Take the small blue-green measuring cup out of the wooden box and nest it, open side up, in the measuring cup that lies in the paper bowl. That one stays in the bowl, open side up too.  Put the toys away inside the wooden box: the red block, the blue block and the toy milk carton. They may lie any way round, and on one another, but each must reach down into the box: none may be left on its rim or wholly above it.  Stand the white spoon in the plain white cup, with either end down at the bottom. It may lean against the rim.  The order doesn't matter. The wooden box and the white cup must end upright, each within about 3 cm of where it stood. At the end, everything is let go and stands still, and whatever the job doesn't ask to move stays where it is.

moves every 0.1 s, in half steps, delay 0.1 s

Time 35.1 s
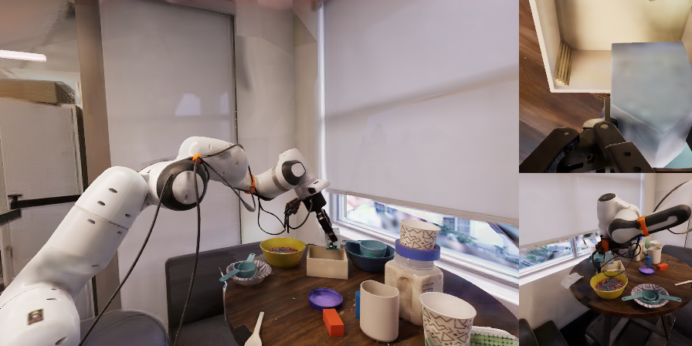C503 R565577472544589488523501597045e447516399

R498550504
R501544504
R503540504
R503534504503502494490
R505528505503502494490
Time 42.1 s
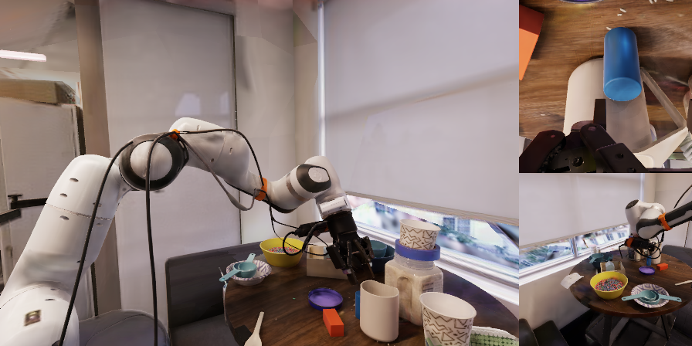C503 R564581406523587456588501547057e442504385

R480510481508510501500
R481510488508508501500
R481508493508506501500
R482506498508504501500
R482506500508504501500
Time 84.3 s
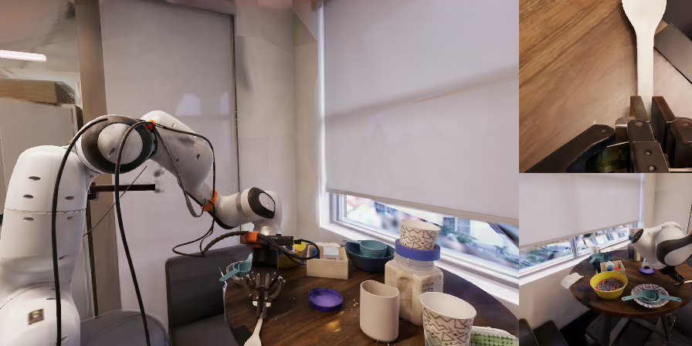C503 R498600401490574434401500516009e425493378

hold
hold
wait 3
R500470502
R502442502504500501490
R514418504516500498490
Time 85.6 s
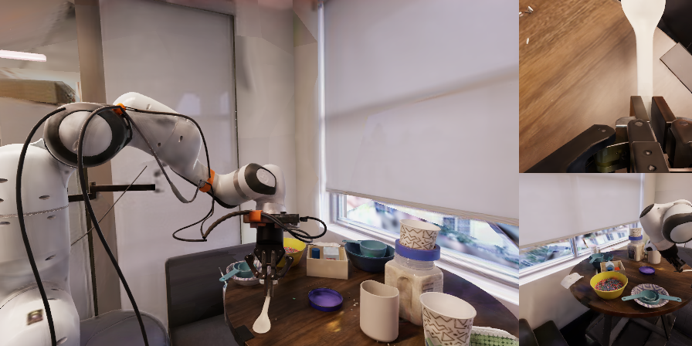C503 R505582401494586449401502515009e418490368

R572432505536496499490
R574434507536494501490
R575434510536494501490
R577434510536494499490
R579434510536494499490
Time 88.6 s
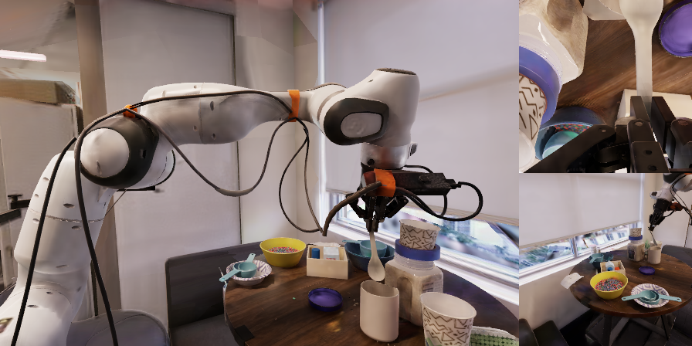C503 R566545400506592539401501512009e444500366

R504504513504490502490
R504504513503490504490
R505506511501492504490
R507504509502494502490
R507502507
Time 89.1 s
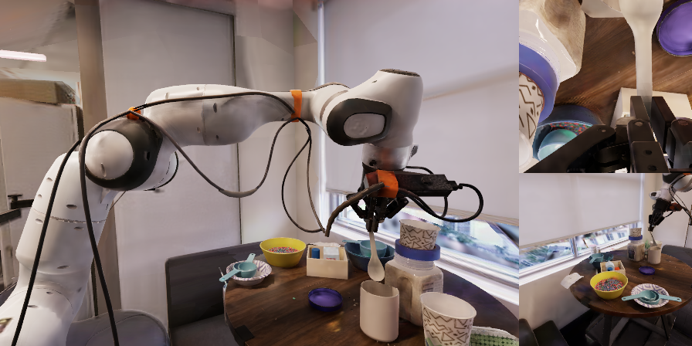C503 R566546401503592540400500509009e446501366

R503500504
R500496502
R498496500
R498496500
hold
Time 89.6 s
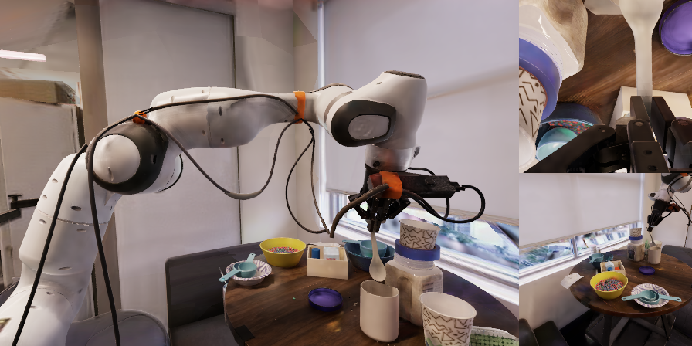C503 R567546402503591540400500508009e447502366

hold
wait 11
R494526497
R493550493
R495570489
R496582487
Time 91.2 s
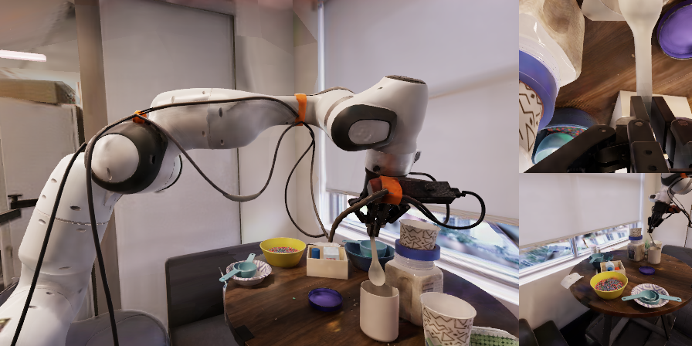C503 R567551401502591541400498509009e447502366

R493584489
R493576491
R493552495
R493542495501498494490
R494532497501498494490
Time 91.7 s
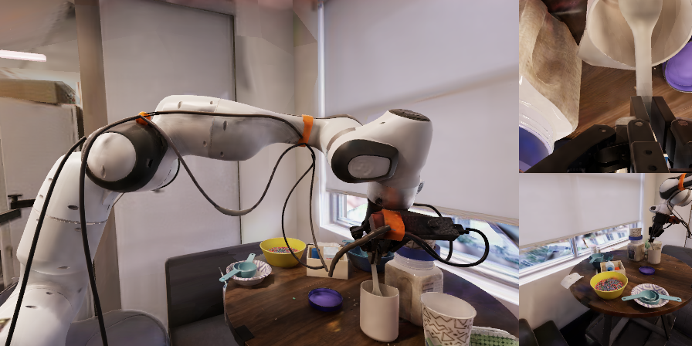C503 R566566398501592540400497509009e446501366

R496530498501498494490
R498526498501498494490
R500522500501498494490
R502518500501498494490
R502514500501498494490
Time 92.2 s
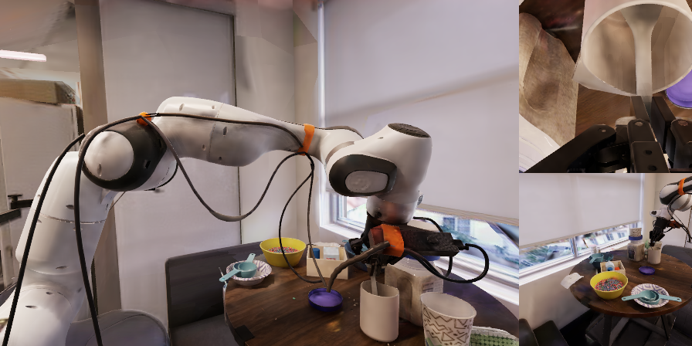C503 R566571397501592540400497509009e445501365

R502512500501496494490
R502510500501496494490
R504508501501498494490
R504506501501498494490
R506502501501498494490
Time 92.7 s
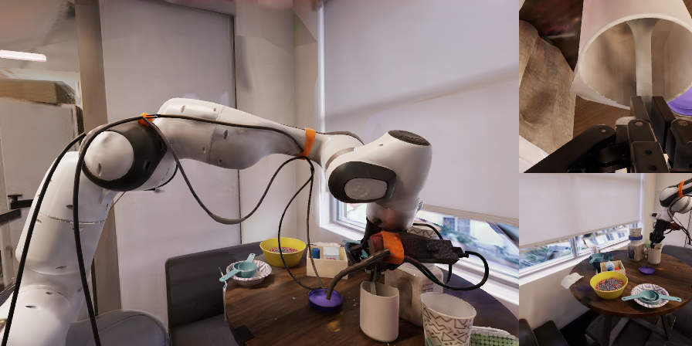C503 R565574397501591540400497508009e445501365

R506500503501498494490
R506498503501498494490
R506498503501498494514
R506498503501498494513
R504498502499498496513
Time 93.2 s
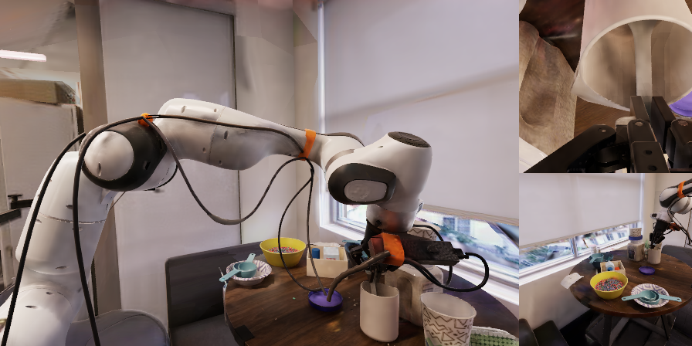C503 R566574397501591541400498508016e445501365

R502498502499500496506
R500498502
hold
hold
R499502496
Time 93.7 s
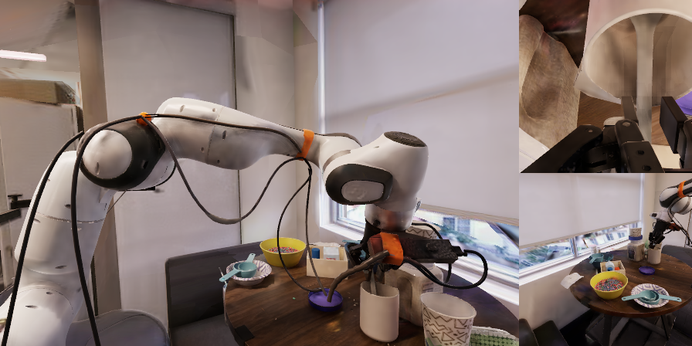C503 R566574398503591541400500508022e444500365

R501502496
R501502496
R501502496
R501502496
R501500496
R501500496
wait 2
R500478498
R501454496
R501432492500498502507
R498418488499500504507
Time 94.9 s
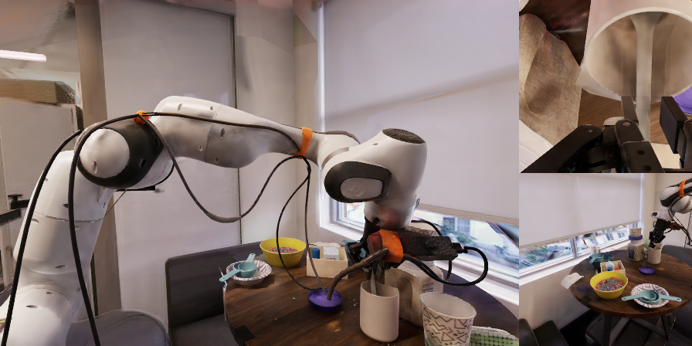C503 R566570397504591541400501507023e443499365

R498416484499500504540
R499418480499502504540
R500444484499502506540
R502470488499502506540
R503490494499504506537
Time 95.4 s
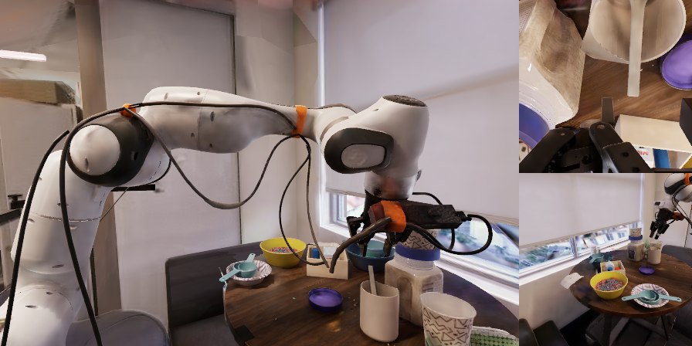C503 R565557395505591541400503506057e442499364

R502500496499504508529
R502500498499502508521
R502500498499502506512
R506500497
R508502499
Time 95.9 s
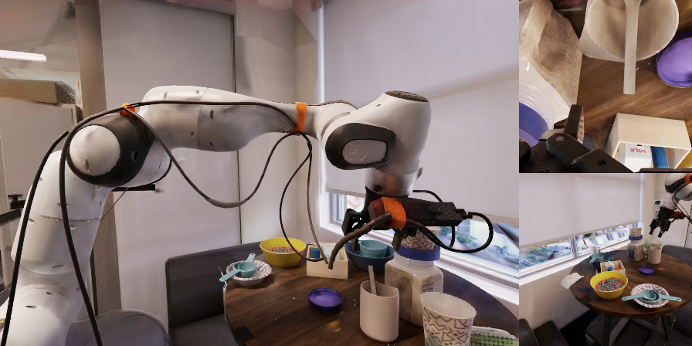C503 R565557394503591541400501507086e443499364

R506502501
R504502502
hold
hold
hold
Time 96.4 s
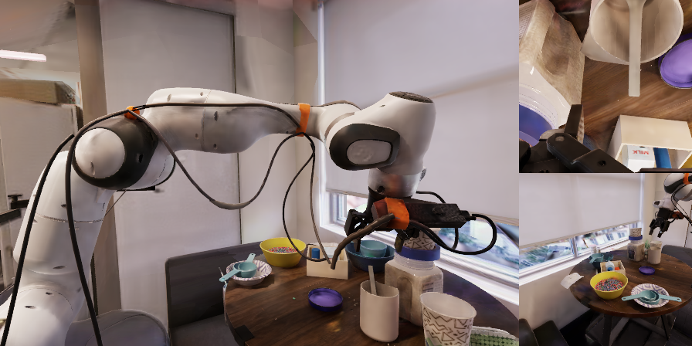C503 R566557394503591541400500507086e444500364

hold
hold
hold
hold
hold
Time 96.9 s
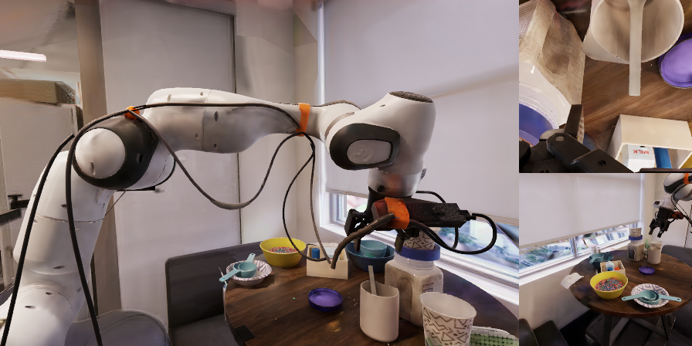C503 R566557394503591541400500507086e444500364

hold
hold
hold
hold
hold
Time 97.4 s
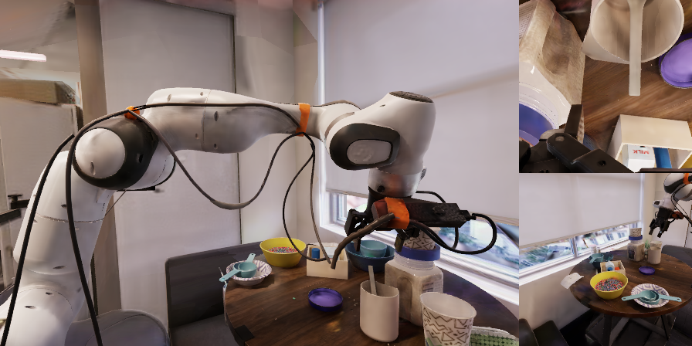C503 R566557394503591541400500507086e444500364

hold
hold
hold
hold
hold
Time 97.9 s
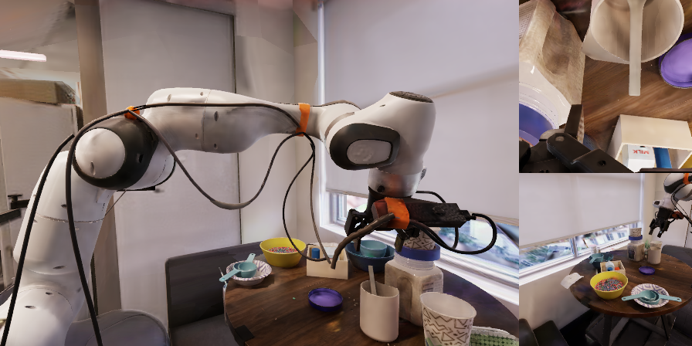C503 R566557394503591541400500507086e444500364

done
